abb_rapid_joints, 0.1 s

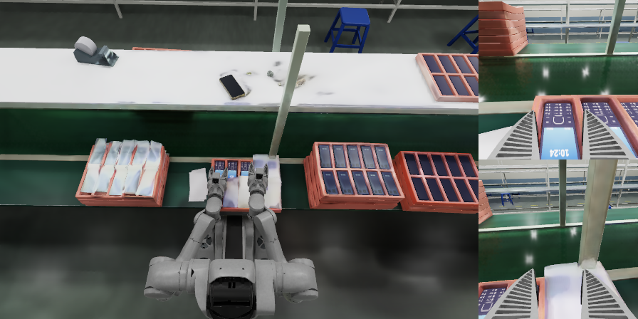R joints -92 -2 -20 -131 19 -54 -40, 603 -128 139, 90 -9 -42, -11 -99 -2, 69. L joints 92 9 23 -117 -18 38 30, 617 92 63, 91 -2 -41, -2 -100 0, 69. Camera -105 -15 1394, 51 0 -86, 1 -100 1
T_ROB_R: MoveAbsJ [-91.7,-2.2,-19.9,-131.1,19.2,-53.7,-39.6], vmax, fine, tool0;
T_ROB_R: g_MoveTo 68.9;
T_ROB_L: MoveAbsJ [91.6,8.7,23.4,-117.1,-18.0,38.2,30.5], vmax, fine, tool0;
T_ROB_L: g_MoveTo 69.3;

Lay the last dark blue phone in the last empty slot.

T_ROB_R: g_MoveTo 71.2;
T_ROB_L: MoveAbsJ [91.7,8.5,23.1,-119.0,-18.2,40.1,30.8], vmax, fine, tool0;
T_ROB_L: g_MoveTo 70.7;
